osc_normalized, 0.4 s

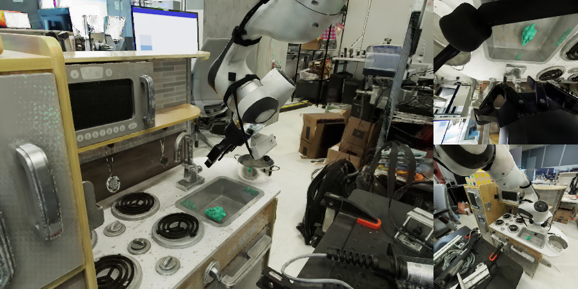R 746 -216 169, 57 9 -82, -16 99 0, 56. Camera 235 408 533, 58 -73 -36, -77 -64 4

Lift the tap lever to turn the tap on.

[0.097, -0.065, 0.006, 0.008, -0.063, 0.023, -0.33]
